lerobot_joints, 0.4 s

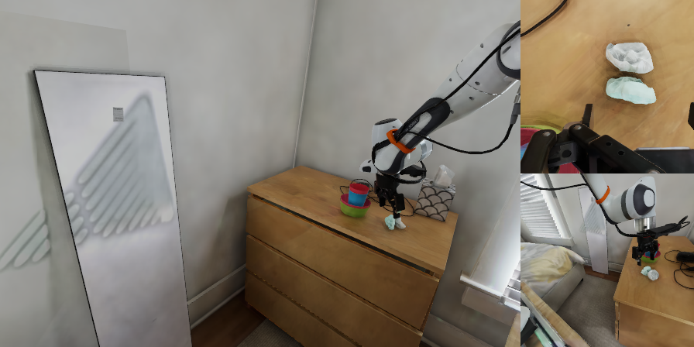R joints -23 31 -7 -110 -20 139 -72, 513 -340 65, -16 -24 -96, -85 53 1, 89. Camera 164 589 516, 71 -60 -36, -62 -78 7
{"j1.pos": -22.5, "j2.pos": 31.4, "j3.pos": -6.8, "j4.pos": -110.4, "j5.pos": -19.6, "j6.pos": 139.1, "j7.pos": -72.0, "grip.pos": 100}

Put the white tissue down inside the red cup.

{"j1.pos": -26.5, "j2.pos": 33.3, "j3.pos": -4.7, "j4.pos": -110.8, "j5.pos": -16.8, "j6.pos": 143.3, "j7.pos": -75.8, "grip.pos": 100}
